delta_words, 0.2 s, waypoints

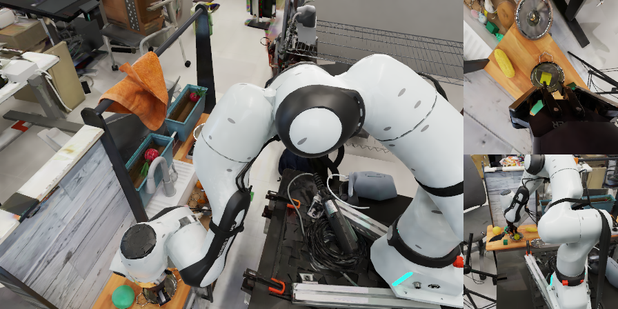R -208 864 310, -9 99 10, 53 13 -84, 34. Camera 926, 0 72 69, 100 0 0

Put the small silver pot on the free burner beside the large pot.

R right 20 up 8 near 12 tipaway 5 ccw 7 tipleft 3 open 1
